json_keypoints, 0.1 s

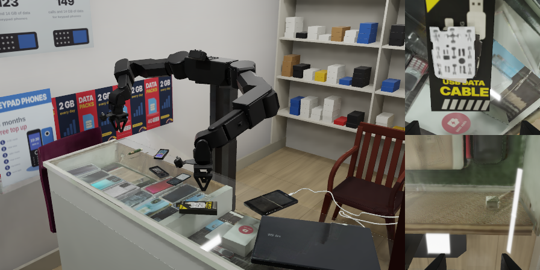R 440 -350 101, 0 0 -100, 1 -100 0, 35. L 626 399 106, -2 2 -100, -77 -63 0, 63. Base. Camera 1605 1243 772, -71 -62 -34, -66 75 0
{"right": {"points": [440.5, -349.3, 221.3, 440.1, -322.1, 101.2, 440.5, -377.4, 101.4]}, "left": {"points": [628.1, 396.6, 226.3, 593.6, 372.4, 106.5, 658.1, 425.0, 106.2]}, "base": [0.0, 0.0, 0.000]}

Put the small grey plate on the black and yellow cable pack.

{"right": {"points": [440.5, -349.0, 221.2, 440.0, -321.6, 101.1, 440.5, -377.4, 101.3]}, "left": {"points": [627.6, 394.8, 226.4, 592.6, 370.7, 106.6, 657.7, 423.5, 106.3]}, "base": [0.0, 0.0, -0.001]}
